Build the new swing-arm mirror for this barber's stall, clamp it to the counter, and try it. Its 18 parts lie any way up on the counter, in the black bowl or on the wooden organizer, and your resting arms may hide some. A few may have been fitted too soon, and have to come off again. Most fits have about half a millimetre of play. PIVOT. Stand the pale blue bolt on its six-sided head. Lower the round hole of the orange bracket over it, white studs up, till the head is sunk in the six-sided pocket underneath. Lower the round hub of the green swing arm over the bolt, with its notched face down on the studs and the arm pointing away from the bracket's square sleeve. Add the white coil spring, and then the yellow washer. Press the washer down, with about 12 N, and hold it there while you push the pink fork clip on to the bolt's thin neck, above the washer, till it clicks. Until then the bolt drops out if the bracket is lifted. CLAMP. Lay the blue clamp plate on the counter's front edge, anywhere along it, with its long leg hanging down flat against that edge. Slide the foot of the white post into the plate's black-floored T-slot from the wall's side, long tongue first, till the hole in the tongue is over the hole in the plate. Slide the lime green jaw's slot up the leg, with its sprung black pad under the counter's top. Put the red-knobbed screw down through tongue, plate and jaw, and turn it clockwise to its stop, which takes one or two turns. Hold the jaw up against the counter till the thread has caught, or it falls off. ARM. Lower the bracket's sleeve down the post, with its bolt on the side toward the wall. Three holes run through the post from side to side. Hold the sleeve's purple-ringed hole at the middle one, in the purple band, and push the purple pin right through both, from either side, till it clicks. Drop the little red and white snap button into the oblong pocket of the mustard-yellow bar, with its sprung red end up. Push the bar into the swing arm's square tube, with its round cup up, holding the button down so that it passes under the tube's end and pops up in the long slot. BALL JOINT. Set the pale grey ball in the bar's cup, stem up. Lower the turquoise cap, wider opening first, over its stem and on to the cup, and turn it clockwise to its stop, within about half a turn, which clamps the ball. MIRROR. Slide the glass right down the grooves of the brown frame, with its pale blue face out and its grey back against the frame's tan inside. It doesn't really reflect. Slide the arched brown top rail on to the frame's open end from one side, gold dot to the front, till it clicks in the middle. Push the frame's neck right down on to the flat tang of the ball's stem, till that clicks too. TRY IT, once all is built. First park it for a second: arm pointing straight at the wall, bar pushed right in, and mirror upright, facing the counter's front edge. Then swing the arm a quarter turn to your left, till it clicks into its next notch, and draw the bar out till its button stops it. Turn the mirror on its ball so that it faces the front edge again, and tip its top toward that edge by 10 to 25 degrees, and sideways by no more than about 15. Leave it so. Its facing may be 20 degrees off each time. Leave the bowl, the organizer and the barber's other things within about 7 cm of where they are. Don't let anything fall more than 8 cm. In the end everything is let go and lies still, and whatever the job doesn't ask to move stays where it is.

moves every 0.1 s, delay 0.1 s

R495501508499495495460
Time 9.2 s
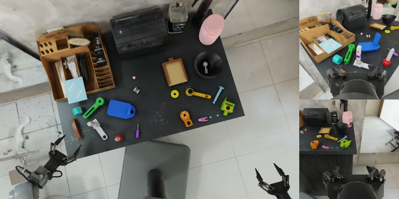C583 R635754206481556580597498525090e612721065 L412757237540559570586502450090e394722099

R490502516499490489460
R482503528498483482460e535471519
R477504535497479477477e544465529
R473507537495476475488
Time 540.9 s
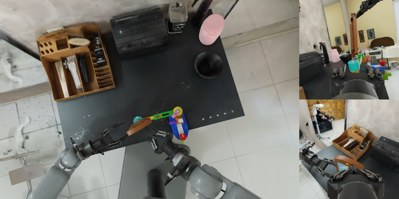C583 R497713252440561552559490580003e616638164 L476756250588501548547518414059e374707146

R501501497
R500501497
R500501497
R500500497
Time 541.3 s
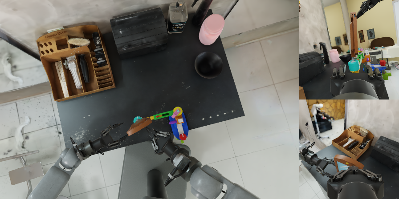C583 R498713251440561552559489580003e616638163 L476756250588501548547518414059e374707146

R500500497
R501500497
R502500497
R502500496
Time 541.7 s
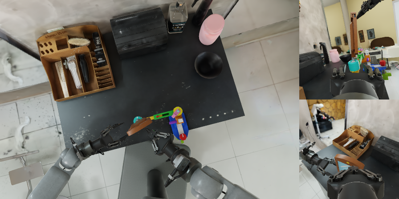C583 R498713250440561552559489580003e616638162 L476756250588501548547518414059e374707146

R502501495
R502501495
R503501495
R503500495
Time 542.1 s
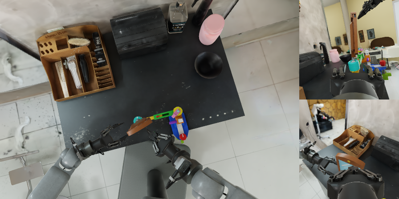C583 R499714249440561552559489580003e617638161 L476756250588501548547518414059e374707146

R502500497
hold
hold
hold
hold
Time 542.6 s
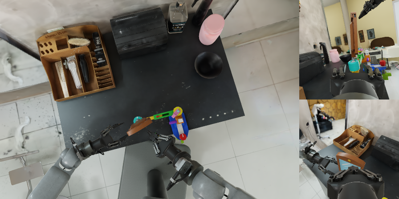C583 R499714248440561552559489580003e618638161 L476756250588501548547518414059e374707146

hold
hold
hold
hold
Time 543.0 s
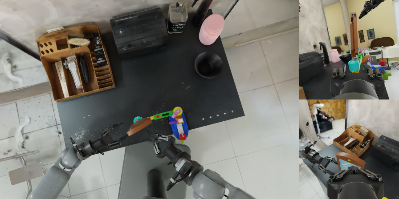C583 R499714248440561552559489580003e618638161 L476756250588501548547518414059e374707146

hold
hold
hold
hold
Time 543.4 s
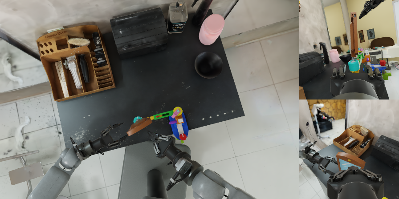C583 R499714248440561552559489580003e618638161 L476756250588501548547518414059e374707146

hold
hold
hold
hold
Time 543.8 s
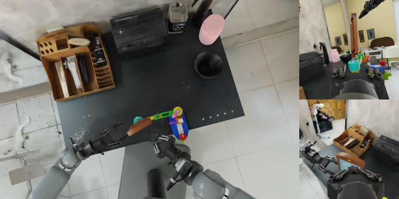C583 R499714248440561552559489580003e618638161 L476756250588501548547518414059e374707146

hold
hold
hold
hold
